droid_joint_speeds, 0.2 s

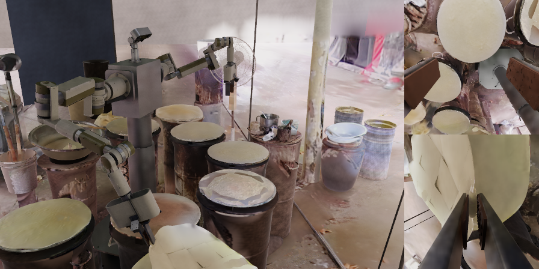R joints -8 7 -68 -75 -63 -125, 495 -821 195, 37 10 -92, -89 -24 -39, 8. L joints -25 36 -107 -110 105 -56, 419 379 417, 0 1 -100, 1 -100 -1, 84. Camera 985 -1676 916, -32 88 -34, 94 34 0

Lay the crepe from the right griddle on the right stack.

[-0.38, 0.10, 0.16, -0.05, 0.01, -0.03, 1.00, 0.00, 0.00, 0.00, 0.00, 0.00, 0.00, 0.00]
